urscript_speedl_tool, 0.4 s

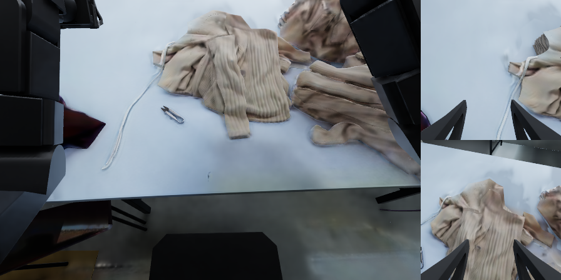R 168 172 504, -30 54 78, 93 -1 36, 54. L -313 255 514, -2 66 75, 100 0 3, 55. Base. Camera 507, 0 86 51, 100 0 0

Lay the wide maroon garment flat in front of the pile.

speedl(in_tool([0.000, 0.000, 0.000, 0.00, 0.00, 0.00]), a=5) # right
rq_move(112) # right
speedl(in_tool([0.000, 0.000, 0.000, 0.00, 0.00, 0.00]), a=5) # left
rq_move(112) # left
set_base([-0.003, 0.051, 0.053])
